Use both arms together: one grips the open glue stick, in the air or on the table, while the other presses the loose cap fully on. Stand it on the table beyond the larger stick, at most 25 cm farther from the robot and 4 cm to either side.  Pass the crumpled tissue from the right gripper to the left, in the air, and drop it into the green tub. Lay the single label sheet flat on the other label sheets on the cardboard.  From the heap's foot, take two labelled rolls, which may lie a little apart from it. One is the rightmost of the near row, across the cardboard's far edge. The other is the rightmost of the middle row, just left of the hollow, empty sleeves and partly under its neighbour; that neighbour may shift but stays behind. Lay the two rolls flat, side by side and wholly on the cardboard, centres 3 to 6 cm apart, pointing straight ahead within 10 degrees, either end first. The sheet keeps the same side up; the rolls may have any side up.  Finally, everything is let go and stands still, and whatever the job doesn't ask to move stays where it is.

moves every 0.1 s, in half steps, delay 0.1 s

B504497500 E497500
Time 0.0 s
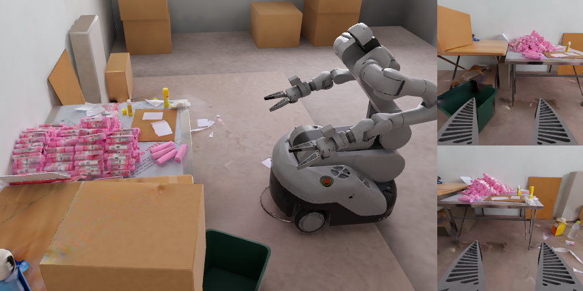C535 R569755724411543487485498599119e730704724 L586755597408537487487503599118e744700614 E500539

B508494500
B513492500
B516489500
B518488500
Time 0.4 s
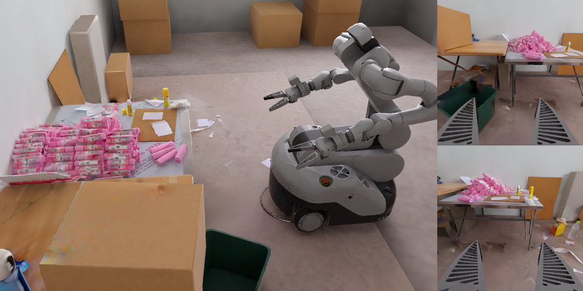C535 R567755724411543487485498599119e728704725 L584755597408537487487503599118e743700614 E500539

B519487500
B519487500
B519487500
B519487500
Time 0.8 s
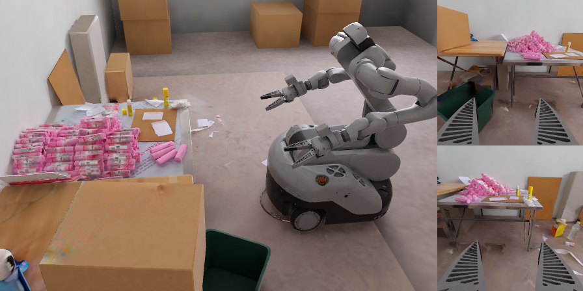C535 R563755726411543487485498599119e724704727 L581755599408537487487503599118e739700616 E500539

B519487500
B519487500
B519487500
B519487500
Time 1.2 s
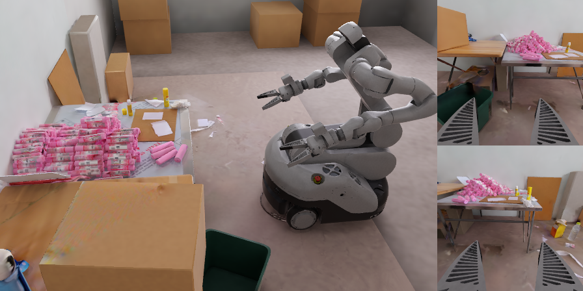C535 R559755729411543487485498599119e720704729 L576755602408537487487503599118e734700618 E500539

B519487500
B519487500
B519487500
B519487500
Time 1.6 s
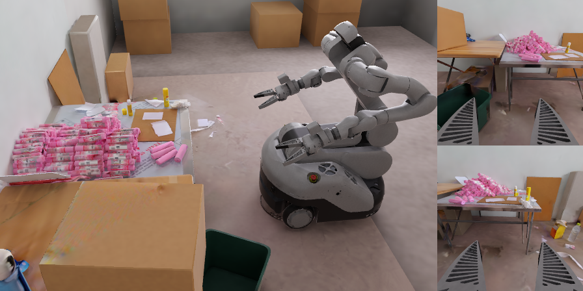C535 R554755731411543487485498599119e715704731 L571755604408537487487503599118e730700621 E500539

B519487500
B519487500
B519487500
B519487500
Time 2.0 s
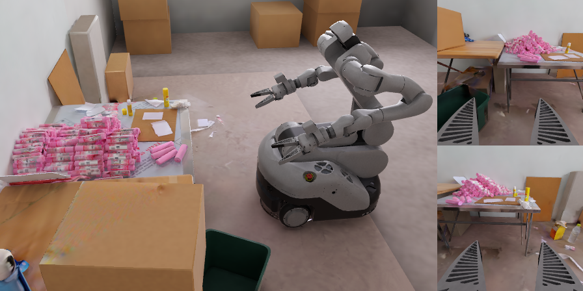C535 R550755733411543487485498599119e710704733 L567755606408537487487503599118e725700623 E500539

B519487500
B519487500
B519487500
B519487500
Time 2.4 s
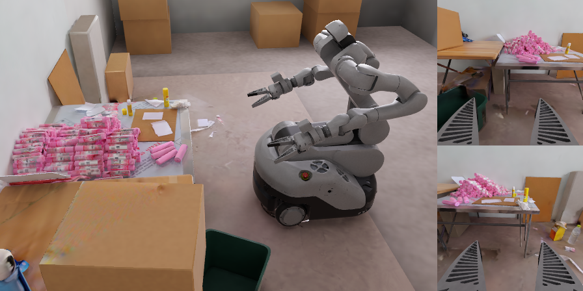C535 R545755735411543487485498599119e706704735 L562755608408537487487503599118e721700625 E500539

B519487500
B519487500
B519487500
B519487500
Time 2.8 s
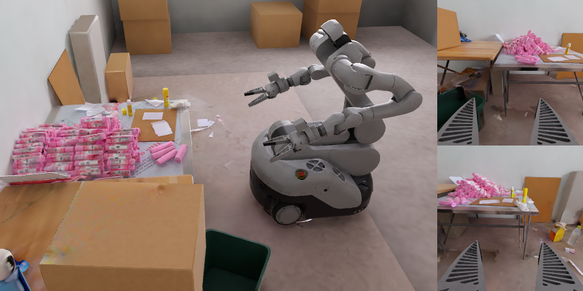C535 R540755737411543487485498599119e701704738 L558755610408537487487503599118e716700627 E500539

B519487500
B519487500
B519487500
B519487500
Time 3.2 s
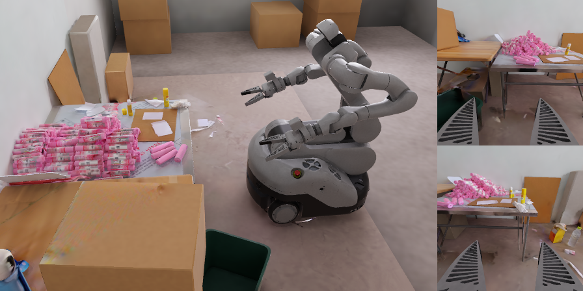C535 R536755739411543487485498599119e697704740 L553755613408537487487503599118e711700629 E500539

B519487500
B519487500
B519487500
B519487500
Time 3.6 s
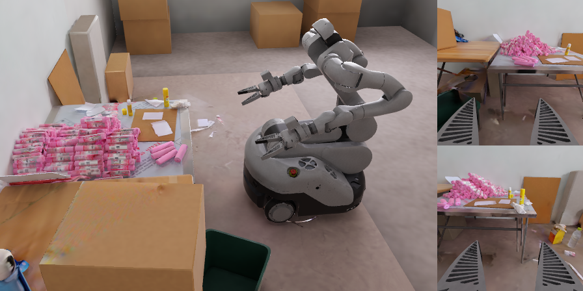C535 R531755742411543487485498599119e692704742 L549755615408537487487503599118e707700632 E500539

B519487500
B519487500
B519487500
B519487500
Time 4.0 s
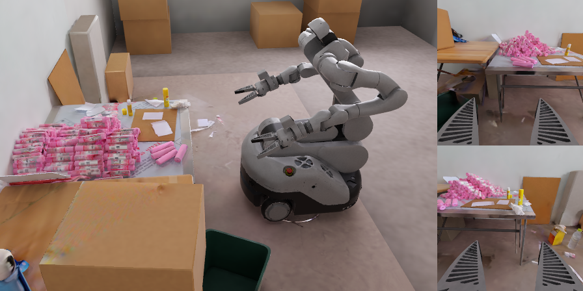C535 R526755744411543487485498599119e687704744 L544755617408537487487503599118e702700634 E500539

B519487500
B519487500
B519487500
B519487500
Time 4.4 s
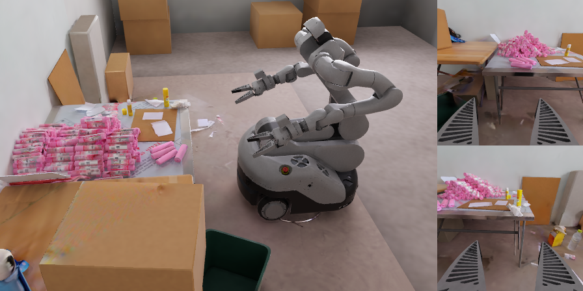C535 R522755746411543487485498599119e683704746 L540755619408537487487503599118e698700636 E500539

B519487500
B519487500
B519487500
B519487500
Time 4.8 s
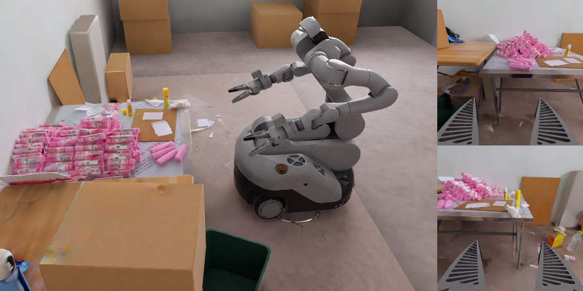C535 R518755748411543487485498599119e679704749 L535755621408537487487503599118e693700638 E500539

B519487500
B519487500
B519487500
B519487500
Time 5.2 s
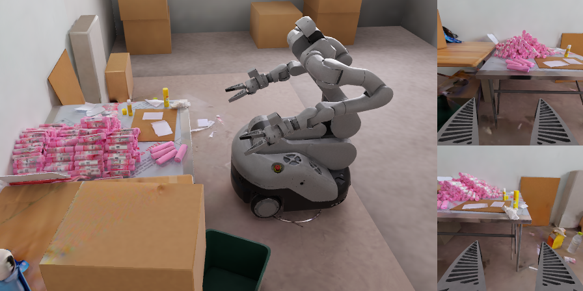C535 R513755750411543487485498599119e674704751 L530755623408537487487503599118e689700640 E500539

B519487500
B519487500
B519487500
B519487500
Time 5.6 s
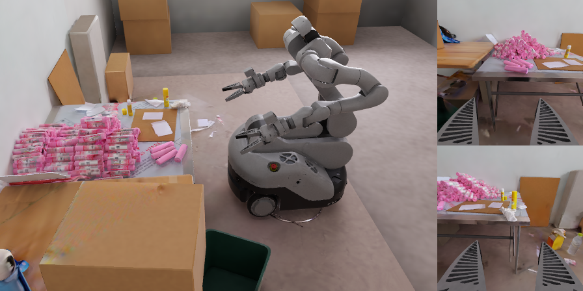C535 R508755753411543487485498599119e669704753 L526755626408537487487503599118e684700643 E500539

B519487500
B519487500
B519487500
B519487500
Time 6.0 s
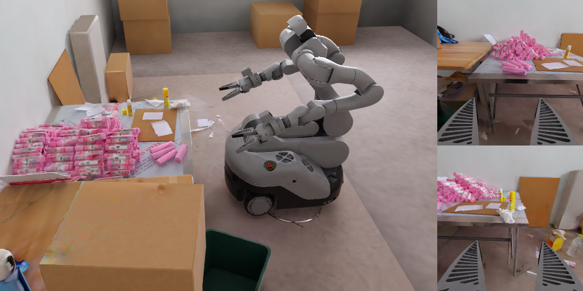C535 R503755755411543487485498599119e664704755 L521755628408537487487503599118e679700645 E500539

B519487500
B519487500
B519486500
B519486500
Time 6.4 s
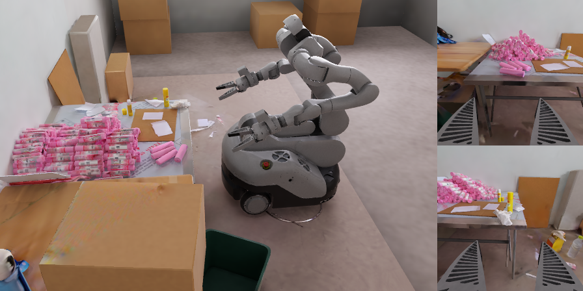C535 R499755757411543487485498599119e660704757 L517755630408537487487503599118e675700647 E500539

B519486500
B519487500
B519487500
B519487500
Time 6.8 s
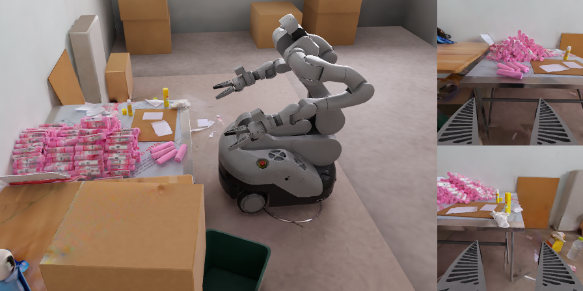C535 R495755759411543487485498599119e656704760 L512755632408537487487503599118e670700649 E500539

B519487500
B519487500
B519487500
B519487500
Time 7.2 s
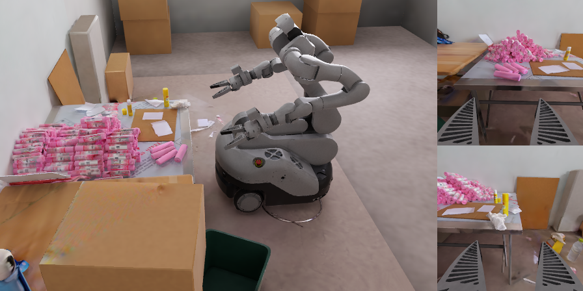C535 R490755762411543487485498599119e651704762 L508755635408537487487503599118e666700651 E500539

B519487500
B519487500
B519487500
B519487500
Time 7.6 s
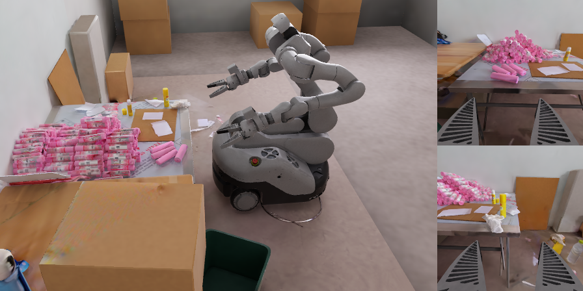C535 R486755764411543487485498599119e647704764 L503755637408537487487503599118e661700654 E500539

B519487500
B519487500
B519487500
B519487500
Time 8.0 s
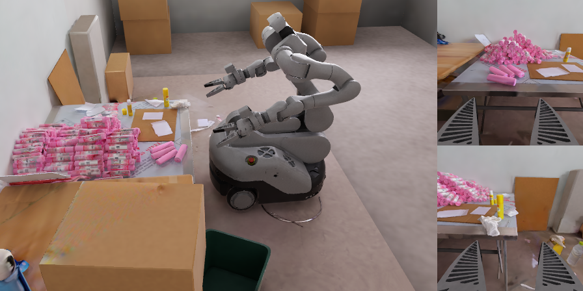C535 R481755766411543487485498599119e642704766 L499755639408537487487503599118e657700656 E500539

B519487500
B519487500
B519487500
B519487500
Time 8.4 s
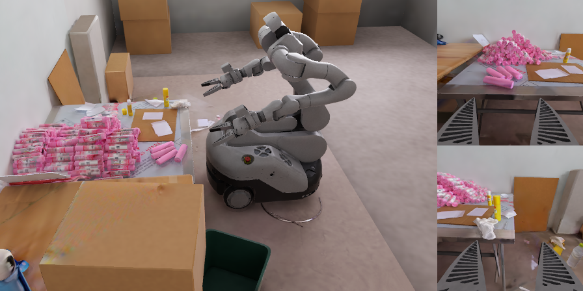C535 R477755768411543487485498599119e637704768 L494755641408537487487503599118e652700658 E500539

B519487500
B519487500
B519487500
B519487500
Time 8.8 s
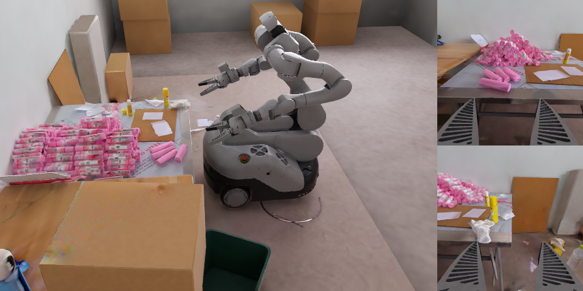C535 R472755770411543487485498599119e633704771 L489755643408537487487503599118e648700660 E500539

B519487500
B519487500
B515490500
B511492500
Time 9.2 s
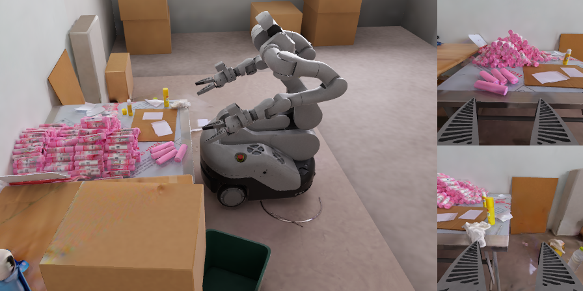C535 R467755773411543487485498599119e629704773 L485755646408537487487503599118e643700662 E500539

B507495500
B504496500
hold
hold
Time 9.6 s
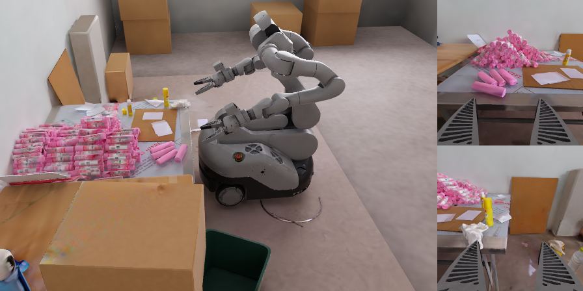C535 R466755773411543487485498599119e627704774 L483755647408537487487503599118e641700663 E500539

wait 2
L493498507
L487496513
L471490525500502498492
L460488536500502498492
L451482543498502500488
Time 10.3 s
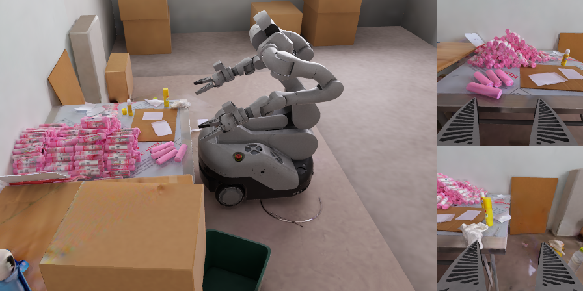C535 R466755774411543487485498599119e626704774 L479755651408538488488502599113e638705662 E500539

L447480544498502498492
L445478544498504498489
L443476542498504500493
L445478544500502500489
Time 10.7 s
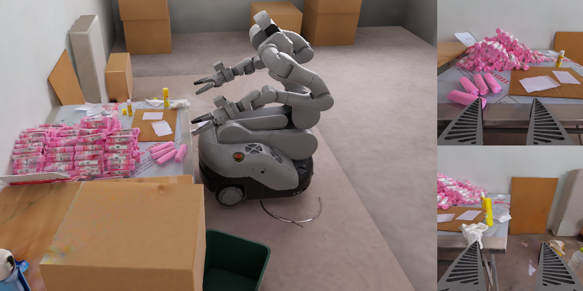C535 R466755774411543487485498599119e626704774 L470753660409540490490503599097e627722660 E500539

L445476544500502500492
L443476540498502500488
L443476540498502500492
L443478542498502500489
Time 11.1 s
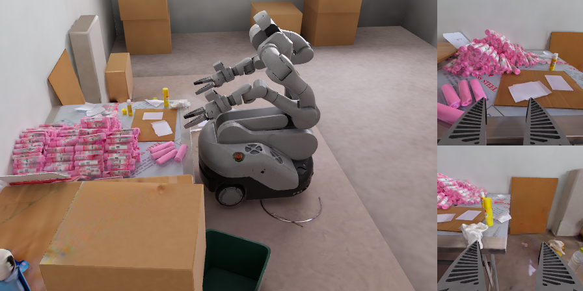C535 R466755774411543487485498599119e626704774 L460749670410542492492502600081e609738660 E500539

L443482540498500500493
L443488540500500500491
L445496540500502498495
L447506540500502498493
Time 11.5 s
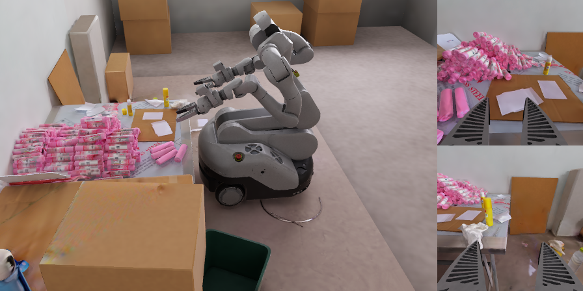C535 R466755774411543487485498599119e626704774 L450747679410543493493503600069e588748665 E500539

L447512540500500498495e441510540
L449518543498500498493e449506541
L448516549500502498495
L447514546500502500493
